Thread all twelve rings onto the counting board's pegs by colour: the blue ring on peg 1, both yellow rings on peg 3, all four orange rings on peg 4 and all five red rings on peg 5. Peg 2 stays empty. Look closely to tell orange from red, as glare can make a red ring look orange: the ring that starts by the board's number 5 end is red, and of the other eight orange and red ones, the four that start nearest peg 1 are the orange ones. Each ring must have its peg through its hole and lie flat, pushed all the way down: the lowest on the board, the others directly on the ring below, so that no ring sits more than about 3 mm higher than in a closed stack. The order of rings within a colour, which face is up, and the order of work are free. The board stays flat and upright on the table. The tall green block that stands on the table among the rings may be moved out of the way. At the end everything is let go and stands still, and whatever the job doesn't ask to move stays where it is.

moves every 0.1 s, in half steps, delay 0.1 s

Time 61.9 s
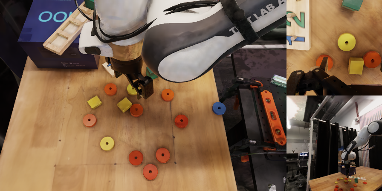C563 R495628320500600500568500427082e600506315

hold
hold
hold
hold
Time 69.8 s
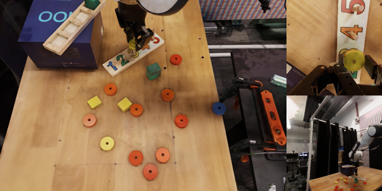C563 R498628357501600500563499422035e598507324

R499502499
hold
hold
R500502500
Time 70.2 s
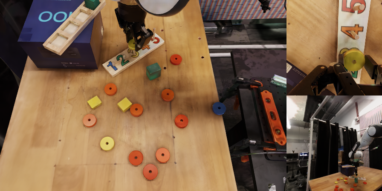C563 R497628357500600500563500422035e598507324

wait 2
R500502500
R500506500
R499508501
R499512501
R499516501
R499518501
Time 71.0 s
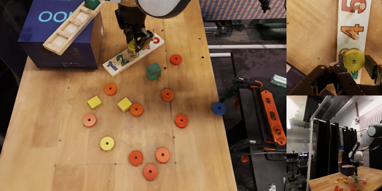C563 R497629357500600500563500422035e597508324

R499520501
R499518501
R500518503
R500518503
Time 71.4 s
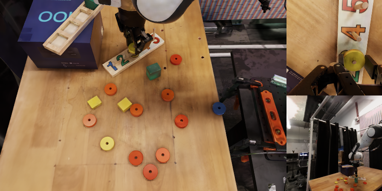C563 R497632357500600500563500422035e596508324

R500514503
R499514501
R499514501
R499512501
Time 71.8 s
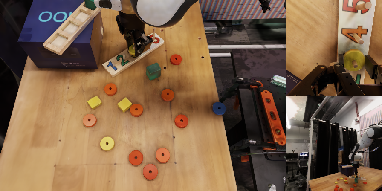C563 R497635357500600500563500422035e595509325

R499512501
R499508501
R500504500
hold
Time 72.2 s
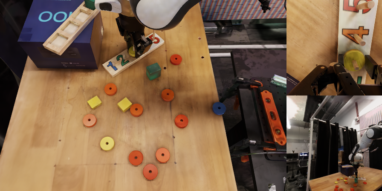C563 R497636357500600500563500422035e594510325

hold
R501500501500500500524
R501498501500500500524
R501496501500500500524
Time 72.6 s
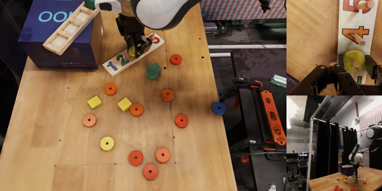C563 R497636357500600500563500422036e594510325

R501496501500500500524
R501478501500500500515
R500460500500500500506
R504432484500492500500
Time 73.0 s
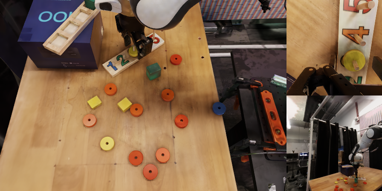C563 R497636357500600500563500422060e595510325

R509406470501486499500
R517416436500470497500
R525436410503458494500
R520474392503450494500
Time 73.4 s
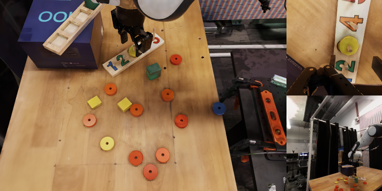C563 R495627352497600498569501428059e598507324

R516506385506448494500
R487528391506448494500
R458538402507450496500
R429534432508462497500
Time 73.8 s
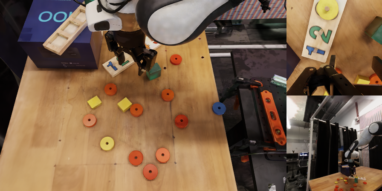C563 R495627332499600496585499447059e600506320

R407528458508474497500
R411520487508484497500
R424512502508490497500
R451504511507494496500
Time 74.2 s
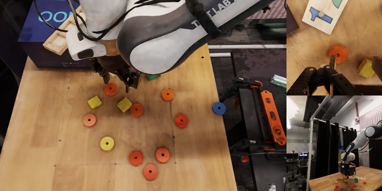C563 R485632323498600497591501459059e592511318

R472498512508496494500
R489494512507498493500
R497492511507498493500
R500492511507498493500
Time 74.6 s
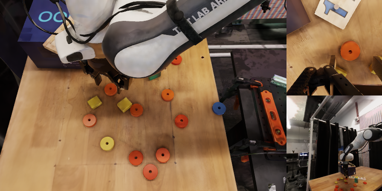C563 R480633323497600497592501460059e588514318

R502494513506498494500
R500496511507498496500
R499498510
R500500506
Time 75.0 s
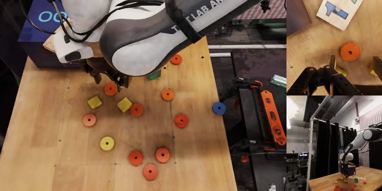C563 R480632324500600499592500462059e588514318

hold
hold
hold
hold
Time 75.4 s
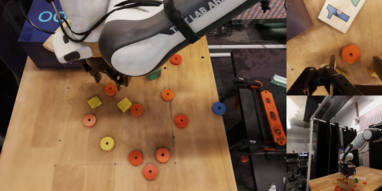C563 R480632325500600500592500461059e588515318

hold
hold
hold
hold
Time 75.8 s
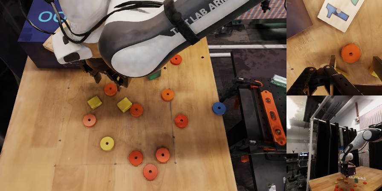C563 R480632324500600500592500461059e588515317

hold
R499506501
R499514501
R499526501
R499534501
R497538503
R493536502
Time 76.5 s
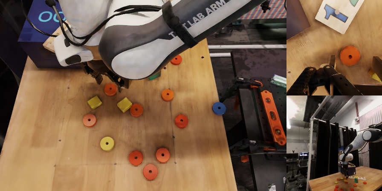C563 R481634325502600501592499461059e587516317

R493528502
R492522500
R492514500
R492508500
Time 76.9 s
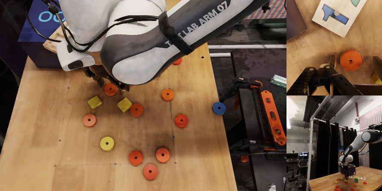C563 R481638325502600501592498461059e585517317

R492506500497502506492
R492506500497502506493
R494506500497502503488
R499506499497502503494
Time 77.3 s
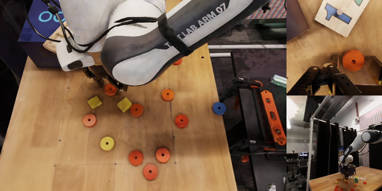C563 R480638325501600501592500461051e585517317

R501504499497500500490
R501502496
R503500494497500500460
R503500494497500500460
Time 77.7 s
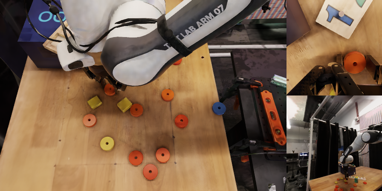C563 R480639326500600501592500461039e585518317

R503500494497500500462
R503502497497500500464
R504486498497500500464
R507470501500502500464
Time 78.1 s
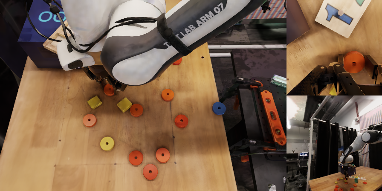C563 R480639325500600500592500460036e585517318

R529446519500512500490
R550424537500524500490
R578414560501538499490
R601412577500546497490
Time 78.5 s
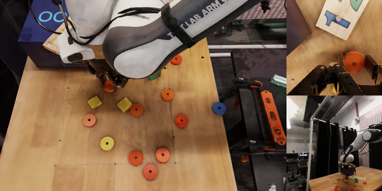C563 R481635328499600500589501454036e588515318

R614424592498550496490
R618436599498550496490
R609452606498546496490
R599464608498540496490
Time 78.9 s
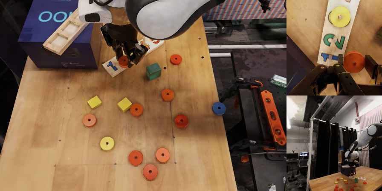C563 R493625343499600500576501434036e598507322

R575476599498530496490
R556486589500522497490
R536492564499514499490
R521496545499508499490
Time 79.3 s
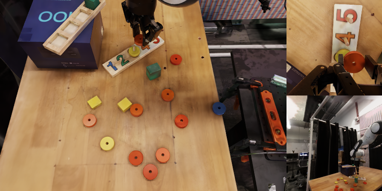C563 R503623359499600500565501424036e604503325

R512494522
R504492510
R503492503
R501492501
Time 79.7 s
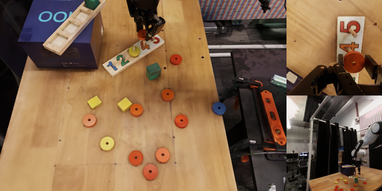C563 R505624363500600500562500421036e605503326

R503492503
R503492503
R503492503
R501492501
R501492499
R500492497
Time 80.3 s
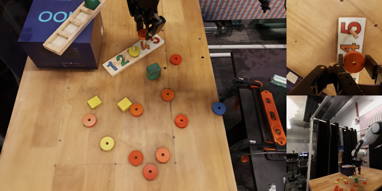C563 R505623364499600500563500422036e605503326

R501494496
R503496497
hold
hold
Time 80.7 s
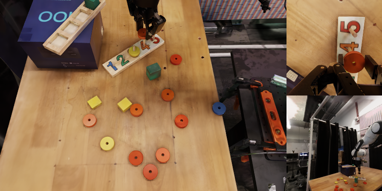C563 R505623363500600500563500422036e605503326

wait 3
R500504503
R500506503
R502510504
R503514503
R503516503
R501518501
R501518501
R500518503
R500518503
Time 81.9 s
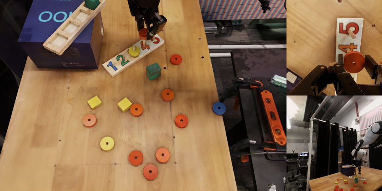C563 R506623363500600499563499422036e605503326

R499518504
R499518504
R499518504
R499516504
R497516503
R496514504
R496512504
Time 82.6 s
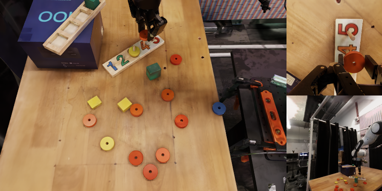C563 R507624363501600499563499422036e605503326

R496508504
R497504503
hold
hold
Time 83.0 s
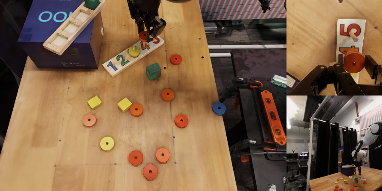C563 R506626364500600500563500422036e604504326

R499500499
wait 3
R500504497
R501506499
R500512500
R500516500
R499520501
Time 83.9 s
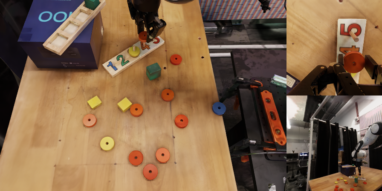C563 R506626364500600500563500422036e604504326

R497522500
R497518500
R497518500
R499518501
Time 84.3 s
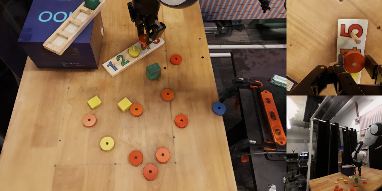C563 R506629364500600500563500422036e603505326

R499516501
R499518501
R499520501
R497518500
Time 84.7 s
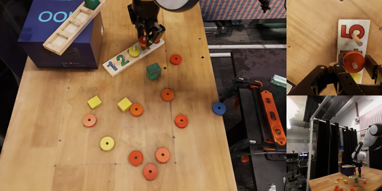C563 R506631364500600500563500422036e601505327

R497518500
R497520500
R499516501
R499516501
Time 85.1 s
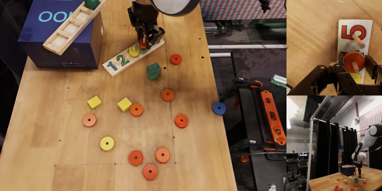C563 R506634364500600500563500422036e600506327

R499514501
R500512500
R500512500
R500508500
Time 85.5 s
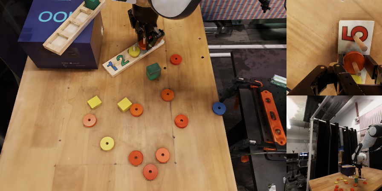C563 R506636364500600500563500422036e599507327

R499506499
hold
hold
hold
R499500501500500500524
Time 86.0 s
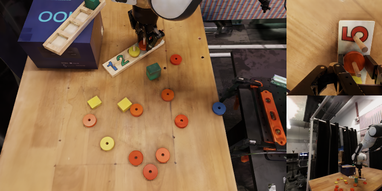C563 R506636364500600500563500422036e599507327

R499498501500500500524
R499498501500500500524
R500498500500500500518
R500482500500500500508
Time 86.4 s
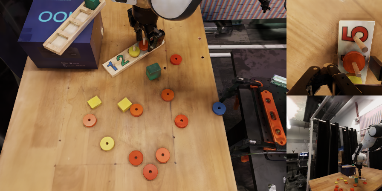C563 R506636364500600500563500422056e599507327

R500466500
R508434491500502500500
R517404483500506500500
R548398452500516497500
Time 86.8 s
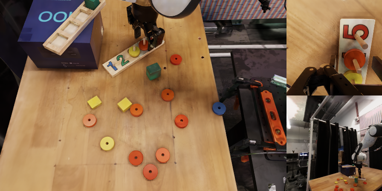C563 R505633364498600500563501422059e601506327

R577406427501526496500
R607436405503534494500
R626466394503538494500
R635490391503538494500
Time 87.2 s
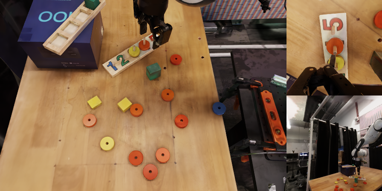C563 R511622354498600498553500415059e612500324

R633504392504538496500
R626514397504538498500
R622520398506538500500
R619522401506536500500
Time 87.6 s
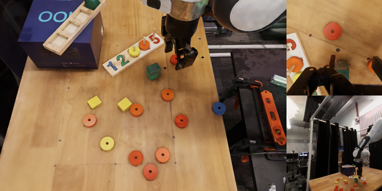C563 R527624337501600498536497407059e626495322

R616524401506534503500
R614520404506530503500
R611520407506528503500
R598512420506522503500
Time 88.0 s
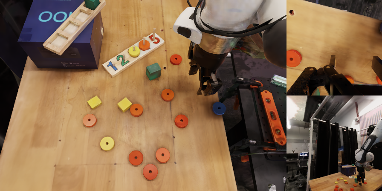C563 R543630321502600498521498402059e636494320

R586506430504518504500
R564498450504512504500
R550494465504508504500
R531490479503506503500
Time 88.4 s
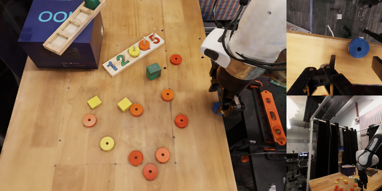C563 R554633310501600499514499401059e644493319

R517490491503504503500
R508490497
R507490498
R507492498
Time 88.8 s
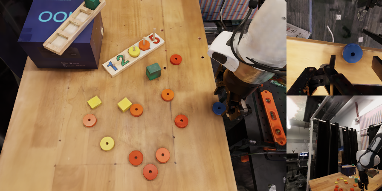C563 R557633309501600499514499401059e648494319

R507492498
R506492500
R504494501
R503496503
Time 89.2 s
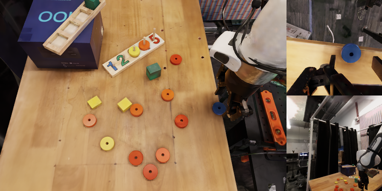C563 R557632308500600499512499401059e649494319

R503498503
R502500504
hold
hold
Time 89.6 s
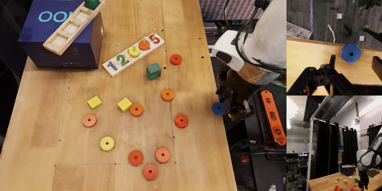C563 R557631308499600500512500401059e650494320

hold
hold
hold
hold
hold
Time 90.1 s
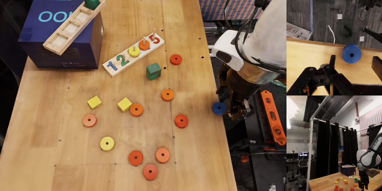C563 R558632309500600500512500401059e650494320

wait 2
R497508500
R499514499
R499526499
R497534497
R494538497
R493540499
